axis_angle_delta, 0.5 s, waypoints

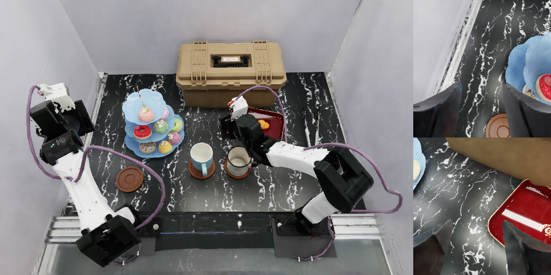R 360 -47 139, 86 39 -33, 41 -91 1, 60. L 277 443 286, 84 27 -48, 31 -95 1, 49. Camera -184 20 947, 51 2 -86, -1 -100 -3

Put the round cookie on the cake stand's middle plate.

right position: 5.5 -13.6 -4.5; rotation: 0.07 0.08 0.99 11.6; gripper: 6.1
left position: 0.0 0.0 0.0; rotation: 0.30 -0.77 -0.55 0.1; gripper: 5.0
